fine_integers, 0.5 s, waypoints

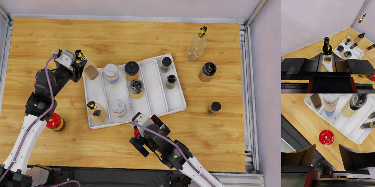R 177 -112 173, 43 47 -77, 75 -66 1, 87. L 434 141 329, 84 -50 -20, -51 -86 1, 29. Camera 17 -92 1465, 25 1 -97, 3 -100 0
17698,-11187,17269,-24797,-11336,-8983,8695,43410,14128,32916,21264,-5652,17270,2909

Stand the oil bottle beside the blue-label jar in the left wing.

18684,-9610,15297,-24752,-11301,-8938,8776,44130,14580,30478,21370,-5574,17281,1705
